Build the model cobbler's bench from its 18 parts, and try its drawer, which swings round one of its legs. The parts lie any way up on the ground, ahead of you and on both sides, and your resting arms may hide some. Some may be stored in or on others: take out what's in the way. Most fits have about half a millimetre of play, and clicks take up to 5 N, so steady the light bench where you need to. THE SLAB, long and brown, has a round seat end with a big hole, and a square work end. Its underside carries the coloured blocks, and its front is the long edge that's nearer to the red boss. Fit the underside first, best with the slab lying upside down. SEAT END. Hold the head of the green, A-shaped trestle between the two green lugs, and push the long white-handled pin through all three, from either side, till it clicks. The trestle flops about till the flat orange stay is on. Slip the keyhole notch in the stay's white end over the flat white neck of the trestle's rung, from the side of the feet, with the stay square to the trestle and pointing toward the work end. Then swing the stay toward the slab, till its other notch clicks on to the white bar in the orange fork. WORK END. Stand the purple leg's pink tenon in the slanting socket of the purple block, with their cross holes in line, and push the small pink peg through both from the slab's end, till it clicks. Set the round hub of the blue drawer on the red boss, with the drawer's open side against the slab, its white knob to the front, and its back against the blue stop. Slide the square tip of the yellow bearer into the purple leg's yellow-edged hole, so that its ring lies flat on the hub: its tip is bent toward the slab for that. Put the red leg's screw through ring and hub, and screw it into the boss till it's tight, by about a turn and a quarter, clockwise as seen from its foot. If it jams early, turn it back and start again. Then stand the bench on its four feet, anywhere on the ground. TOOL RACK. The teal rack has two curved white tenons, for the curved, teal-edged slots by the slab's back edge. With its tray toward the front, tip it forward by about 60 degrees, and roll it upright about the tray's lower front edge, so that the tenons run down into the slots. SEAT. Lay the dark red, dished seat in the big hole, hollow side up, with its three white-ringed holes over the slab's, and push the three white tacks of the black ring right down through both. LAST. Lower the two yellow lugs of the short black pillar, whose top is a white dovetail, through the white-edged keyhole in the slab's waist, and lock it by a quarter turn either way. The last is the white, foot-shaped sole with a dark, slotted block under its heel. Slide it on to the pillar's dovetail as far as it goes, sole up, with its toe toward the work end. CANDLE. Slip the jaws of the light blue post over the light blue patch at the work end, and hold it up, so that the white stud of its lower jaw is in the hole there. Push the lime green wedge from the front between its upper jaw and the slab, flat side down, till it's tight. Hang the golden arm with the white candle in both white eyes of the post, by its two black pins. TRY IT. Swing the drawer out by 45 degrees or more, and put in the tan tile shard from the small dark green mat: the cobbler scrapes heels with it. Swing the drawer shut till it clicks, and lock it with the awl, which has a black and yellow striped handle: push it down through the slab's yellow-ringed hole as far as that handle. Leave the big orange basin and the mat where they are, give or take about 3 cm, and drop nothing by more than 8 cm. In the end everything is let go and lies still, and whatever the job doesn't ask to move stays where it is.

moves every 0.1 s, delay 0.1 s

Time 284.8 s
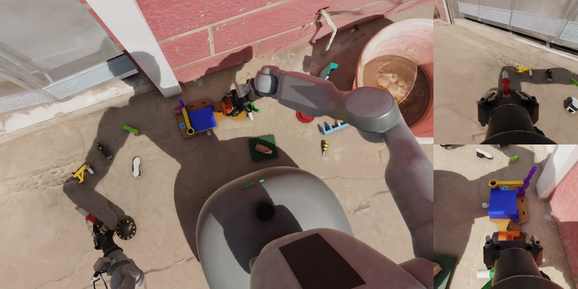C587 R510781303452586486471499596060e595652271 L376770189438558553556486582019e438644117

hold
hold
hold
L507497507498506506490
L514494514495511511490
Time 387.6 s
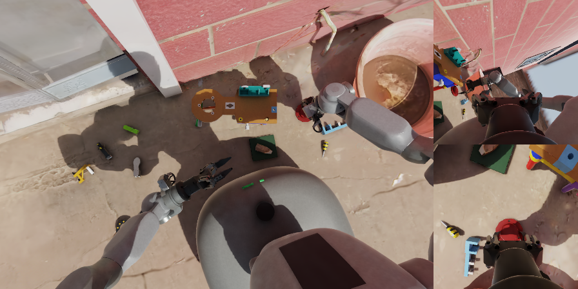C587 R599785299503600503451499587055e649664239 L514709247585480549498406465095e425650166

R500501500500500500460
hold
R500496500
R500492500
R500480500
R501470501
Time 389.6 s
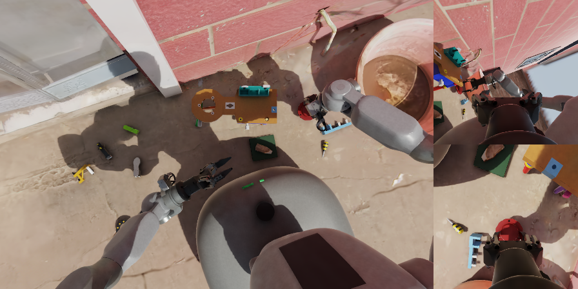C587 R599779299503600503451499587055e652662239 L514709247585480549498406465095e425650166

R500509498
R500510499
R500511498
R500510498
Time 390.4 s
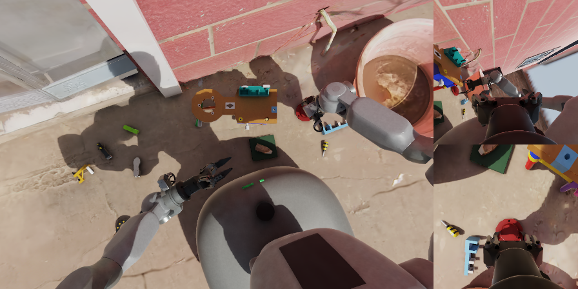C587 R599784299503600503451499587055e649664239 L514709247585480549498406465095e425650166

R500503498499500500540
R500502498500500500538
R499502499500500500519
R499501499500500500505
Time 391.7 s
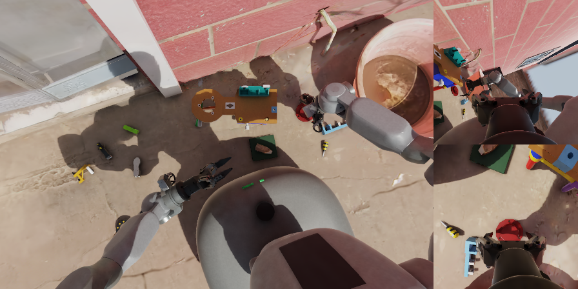C587 R599785298502600502451499587093e649664239 L514709247585480549498406465095e425650166

R504495503498500502460
R505497504500500500460
R501499502501500500460
R501499501501500500460
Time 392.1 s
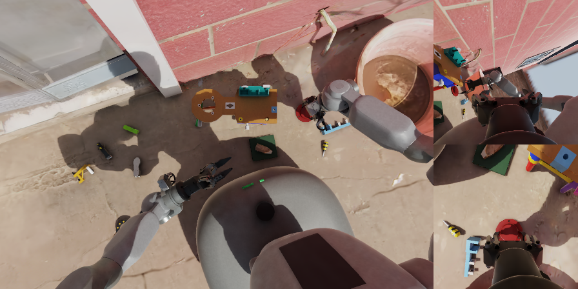C587 R599784299500600500451500587055e650664239 L514709247585480549498406465095e425650166

R501499501500500500460
R501499501500500500460
hold
R501495501
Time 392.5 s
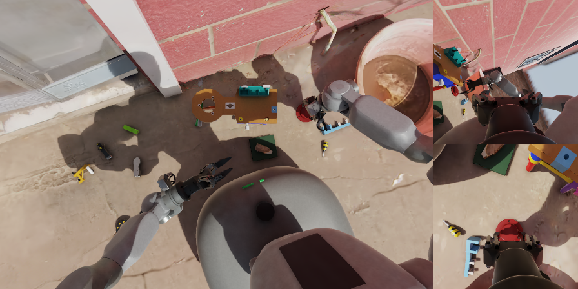C587 R600784299500600500451500587055e650663239 L514709247585480549498406465095e425650166

R501490501
R500480501
R499472501
R499467502
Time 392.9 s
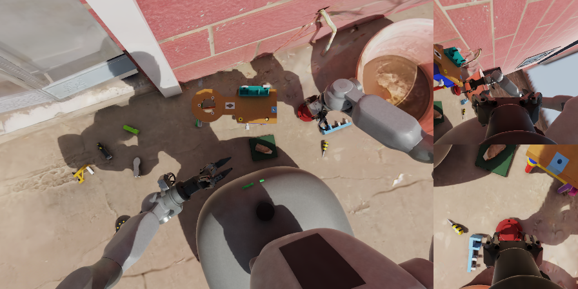C587 R600779298500600500451500587055e653661239 L514709247585480549498406465095e425650166

R499466502
R499479502
R499492502
hold
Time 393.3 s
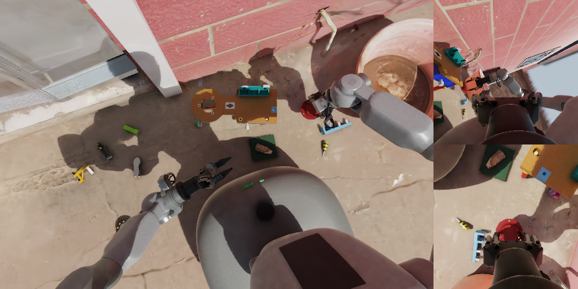C587 R600769299500600501451499587055e657657239 L514709247585480549498406465095e425650166

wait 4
R489491495496501504490 L500499501501499499500
R478482489493501507490 L499498502
R473476492493500509490 L498498503500498499500
R472476491493500510490 L497497504
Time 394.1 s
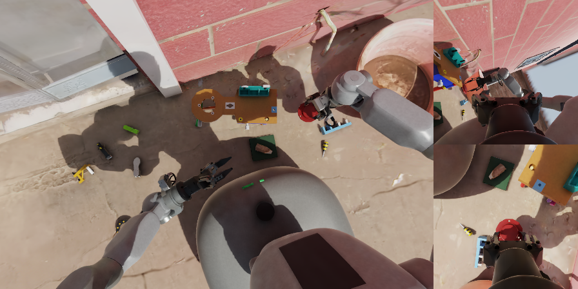C587 R594765295493600493452503587055e657657239 L514709247584479550498407464095e425651166

R473476491493501509490 L498497502
R474477490493501509490 L498497503500498499500
R472477490493501509490e500492509 L498497504
R472477490492500509490e500491511 L498497503501498499500
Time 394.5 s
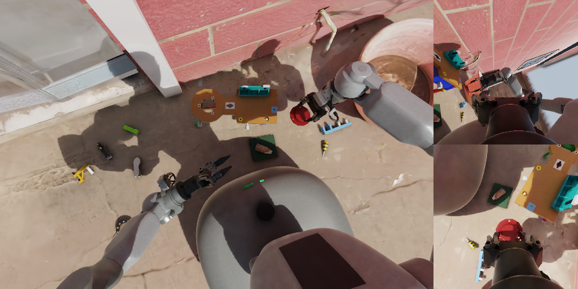C587 R583755291479596482452506588055e657656240 L514708248583478551497407464095e425651166

R476478490493500508490 L498496503
R476479488492501509490 L498496503500498499500
R474478488492501509490 L498496503
R472478489493500509490e497495508 L498497502500498499500
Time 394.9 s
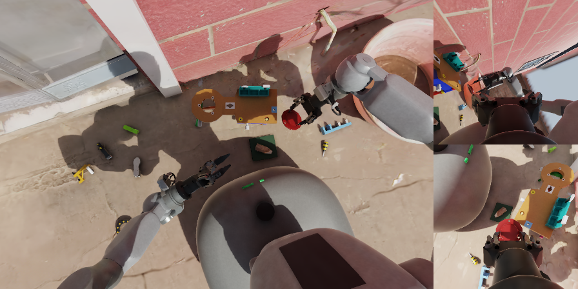C587 R572746285467590471452510587055e656654243 L513707249582477553497407464095e425651165

R472478490493501510490e498493510 L498497503e502503493
R476480489492501508490 L498497503501498499500e502503493
R477481488492500508490 L498496503
R472478489492500509490 L499496503500498499500
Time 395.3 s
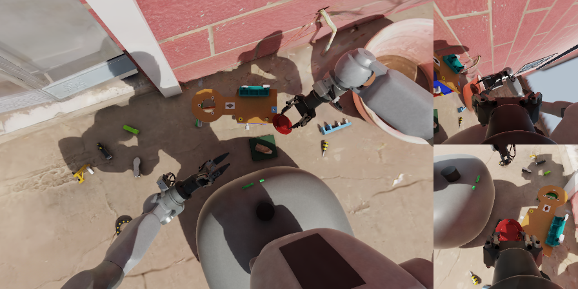C587 R561736280455581462451514586055e655653246 L512706250580476555497407464095e425651164

R472477490492501509490e496496509 L498496503
R472478490492501509490e497493510 L498497502500498499500
R477481489493501508490 L497497503
R477482488492501509490 L498497503501498499500
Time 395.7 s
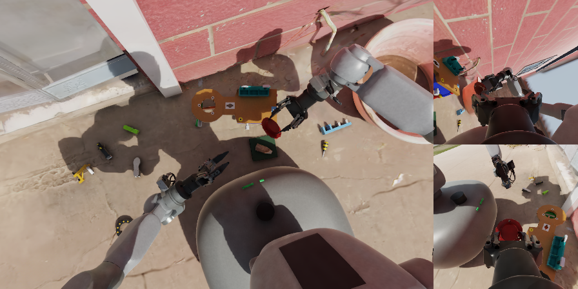C587 R549725275444568453450517585055e653653249 L512705251579475557497407464095e425651163

R473479487492501509490 L498496503
R472479488492501509490e493500507 L498497503500498499500
R472478488492501509490e493498509 L498496503
R475481488492500508490 L498496503500498499500
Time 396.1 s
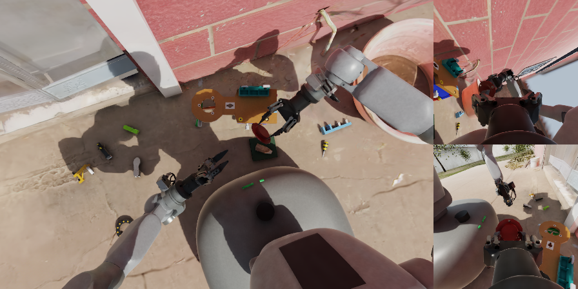C587 R539717271435555448449520584055e651654249 L511704252577474558497407464095e425651163

R474480487492500509490 L497497503e503503494
R472478487492500510490 L498497502501498499500e503504494
R475480489492501509490e492502505 L499497503
R483488493495501505490e496497507 L500497502
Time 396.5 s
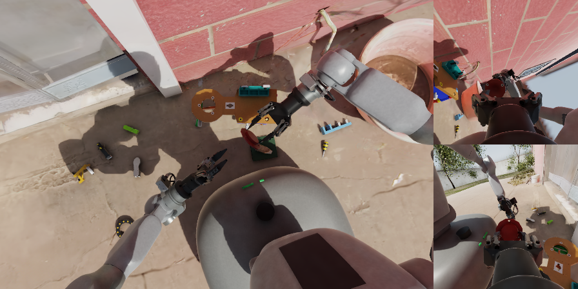C587 R528708266429540442447523582055e647656251 L511703253576474560497407463095e426652161

R488493494497500503490 L499497502
R488491494496500504490 L499497502500499499500
R486490494496500505490 L498498502
R489493495497500504490e497498505 L499498501
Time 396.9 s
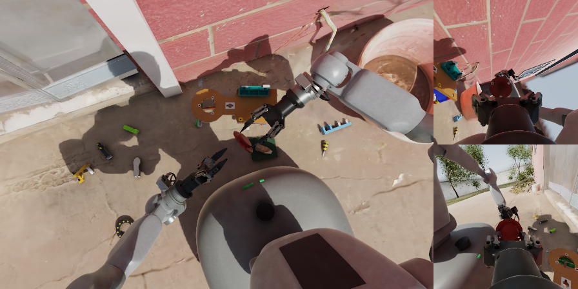C587 R522703263426531440445524580055e645656252 L510702254575473560496407463095e426652161

R491494497498501503490e498495506 L499499501
R495497497498500501490 L499499501500499499500
R496497497 L498499501e502503495
R494496498499500502490 L499499501
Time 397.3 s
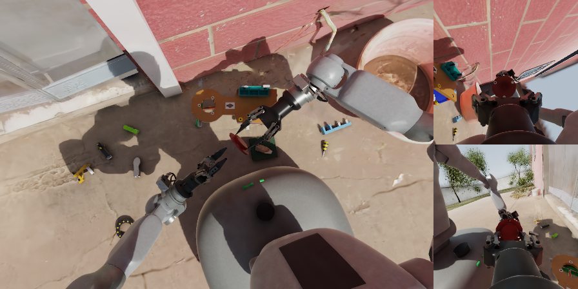C587 R520701262425527440445525580055e645656253 L510702254574472561496407463095e426652161

R493496498498501503490
R493496497498500502490e498496505
R496498499e499495506
hold
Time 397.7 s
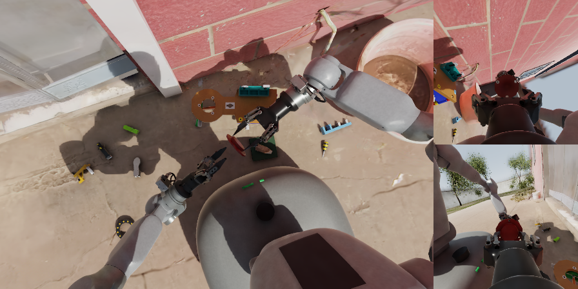C587 R517698261424523439444525579055e644656254 L510702255574472561496407463095e426653160

R501503500
R500502501
R500502501
hold
hold
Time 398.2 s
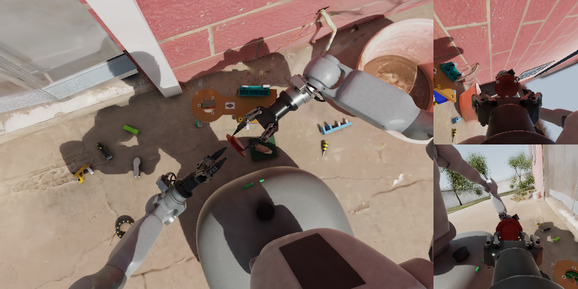C587 R517699261424524439444525579055e644655255 L510702255574472561495407463095e426653160

hold
L506496504500500501500
L511493508499500501500
L512489509499500501500
L506491506
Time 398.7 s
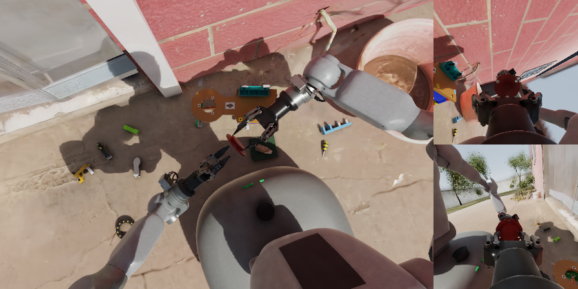C587 R517699261424524439444525579055e644655255 L514701257575475562497406465095e426653160

L504493505
L505496506
L505495507
L505495506
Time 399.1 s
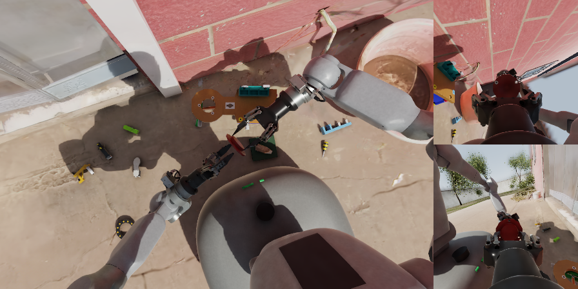C587 R517699261424524439444525579055e644655255 L515700258575475562498406465095e426652161

L503496504
L503496504
L504496506
L503496505
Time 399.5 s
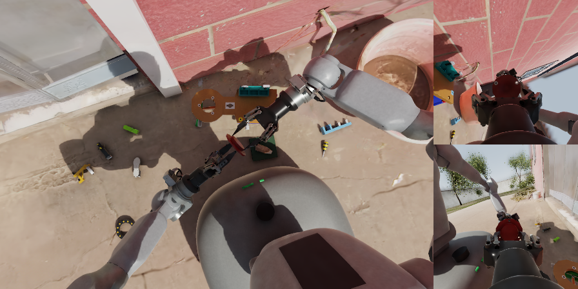C587 R517699261424524439444525579055e644655255 L517699260575475562498406465095e426653161

L501497502501500500460
L500498501501500500460
L500498501501500500460
L500498501500500500460
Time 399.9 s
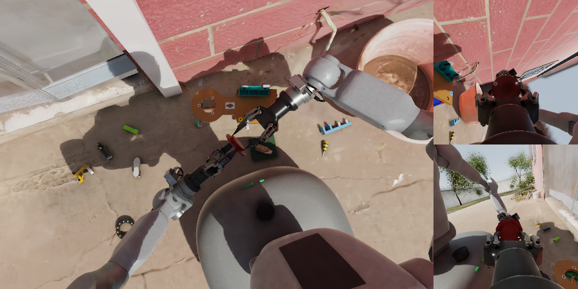C587 R517699261424524439444525579055e644655255 L518699260575475562497406465084e426653162

L500498501500500500460
L500498501501500500460
L500498501
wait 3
R500500499500500500514
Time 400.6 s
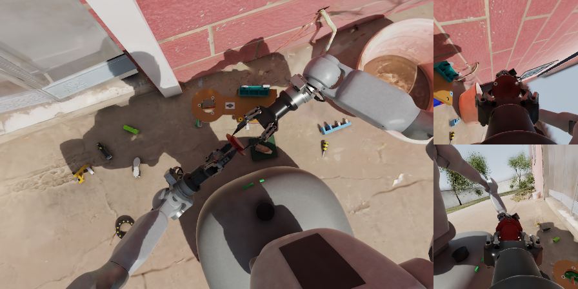C587 R517699261424524439444525579055e644655255 L518699260575475561498407465084e426653162

R500500499500500500512
R501500499500500500510
L500502499
L500502499
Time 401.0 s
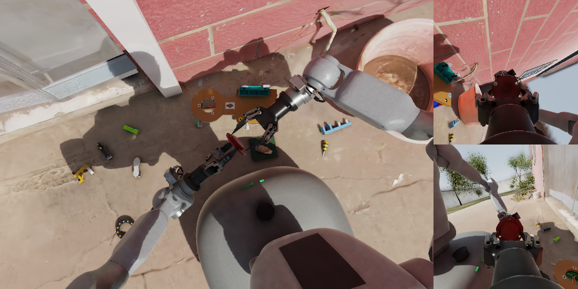C587 R517699261424524439444525579066e644655255 L518698261575474561497407463084e426653162

L500502499
L500502499
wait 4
R511497509
R522493519
R525494524
R512506515500507495500 L496507507494500506490
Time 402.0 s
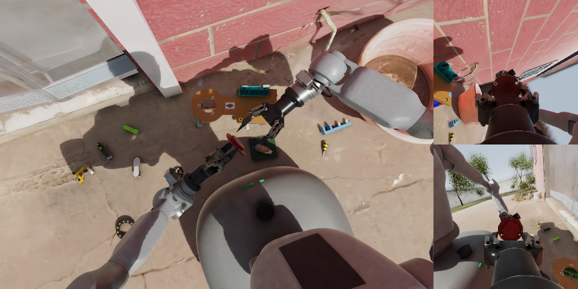C587 R524697266424523439444525579066e647653254 L518698261575474561497407464084e425652162

R500518504499513491500 L493514513489499512490
R498521494499513490500e522491488 L491511516488499513490
R498520493499513491500e520491488 L494510515488500513490
R499521494499513490500 L493510515489500513490
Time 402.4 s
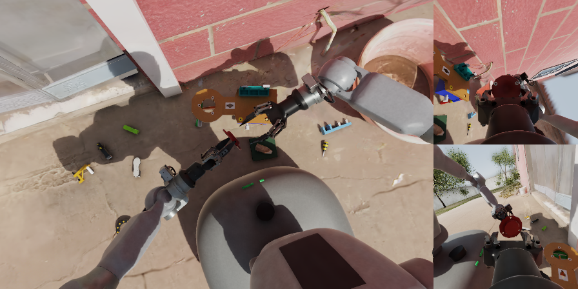C587 R523704268418532453462531587066e653650251 L515705266576497565514403480084e422646161

R499522492499513490500 L493510516489500513490
R497520493499513491500 L493510516488500513490
R497520493499513490500 L493509517489500513490
R497519494499513490500 L493509517489500514490
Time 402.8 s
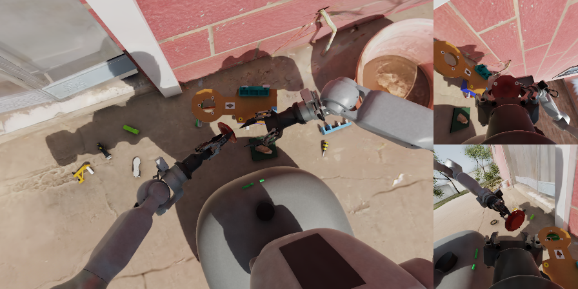C587 R522713266415544470486536592066e658649245 L511713272574525563534406498084e419640162

R496518494499512491500 L493510517489500514490
R496519494499513491500 L493508517489500513490
R496519494499513491500 L494510517489500513490
R495519492498513491500 L494509518489500513490
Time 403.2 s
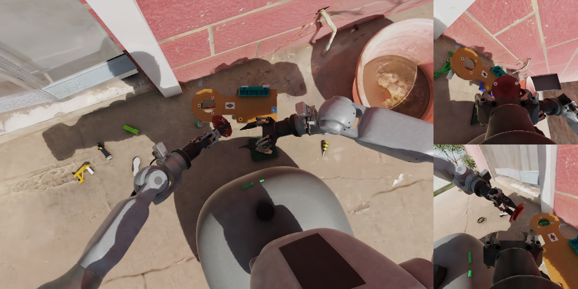C587 R521722266418556487510537592066e661651241 L507720277565551556553416515084e418637167

R494518493498513491500 L494509519489499513490
R493518492499513492500 L493510519489499514490
R492517493499513492500 L494511518489500513490e505501537
R492518492498513491500e487514501 L492512518488500513490e507499541
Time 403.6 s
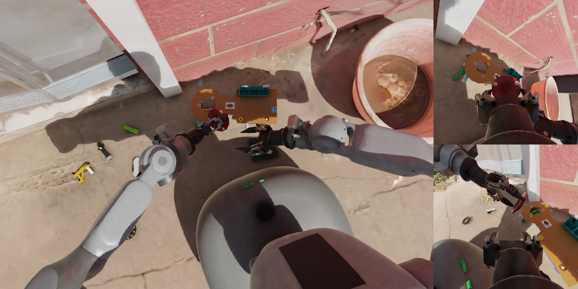C587 R521732265426567502534535587066e659656237 L504725284552572546568433529084e419639178

R491517493499512492500e484513505 L491515517488500514490
R492520491499512491500 L491514518488500514490
R492521490498513491500 L491515517488500514490
R490518491498512492500e474522499 L490515518488499514490
